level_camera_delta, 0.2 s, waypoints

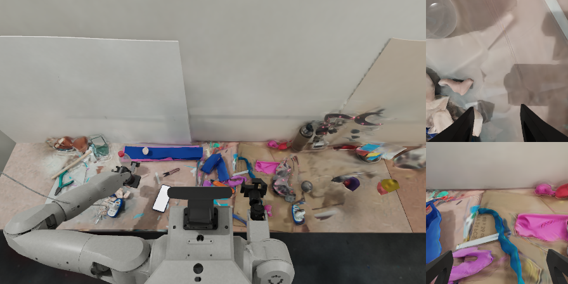R 222 1285 542, 2 35 94, 100 1 -3, 89. L -437 1344 552, 1 98 19, 97 3 -24, 45. Camera 1436, 0 85 52, 100 -1 0

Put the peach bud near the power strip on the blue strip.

L474497480496509501499
